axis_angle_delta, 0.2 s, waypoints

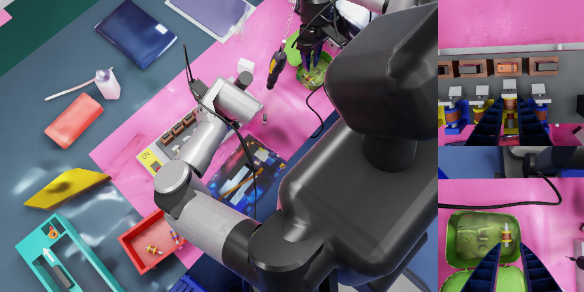R 296 -371 77, -37 22 -90, 9 97 20, 29. L 392 -15 68, 28 -2 -96, -6 -100 0, 19. Camera 62 298 1150, 23 -24 -94, -73 -69 0

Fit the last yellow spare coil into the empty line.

right position: 0.0 0.0 0.0; rotation: 0.72 0.57 0.39 0.1; gripper: 3.0
left position: 0.5 0.0 0.4; rotation: 0.04 1.00 0.08 5.5; gripper: 0.0
